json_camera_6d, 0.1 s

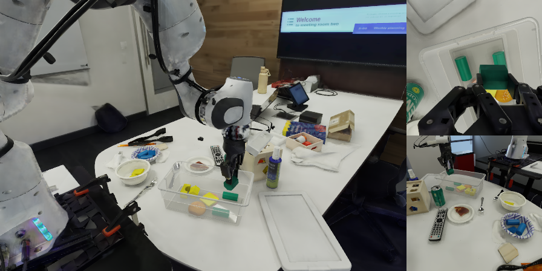R 101 150 780, 0 91 42, -56 35 -75, 40. Camera 631, -2 -90 -44
{"arm": {"position": [0.101, 0.150, 0.780], "rotation": [0.828, 0.239, -0.506, -0.560, 0.350, -0.751], "gripper": 0.040}}

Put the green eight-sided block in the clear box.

{"arm": {"position": [0.114, 0.187, 0.801], "rotation": [0.842, 0.223, -0.491, -0.539, 0.383, -0.750], "gripper": 0.000}}
